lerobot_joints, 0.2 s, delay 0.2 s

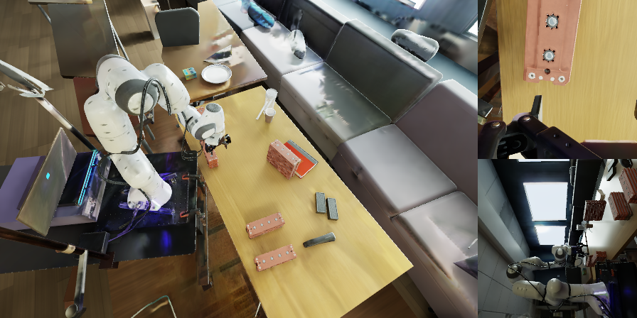R joints 35 7 -1 -155 -1 161 100, 337 228 155, -1 1 -100, 92 40 -1, 89. Camera 379 -481 1173, 6 53 -84, 100 -10 1
{"j1.pos": 34.7, "j2.pos": 7.4, "j3.pos": -1.0, "j4.pos": -154.7, "j5.pos": -1.1, "j6.pos": 161.4, "j7.pos": 100.2, "grip.pos": 100}

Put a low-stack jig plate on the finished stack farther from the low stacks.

{"j1.pos": 41.7, "j2.pos": 7.6, "j3.pos": 1.0, "j4.pos": -155.6, "j5.pos": -3.2, "j6.pos": 162.0, "j7.pos": 118.9, "grip.pos": 99}
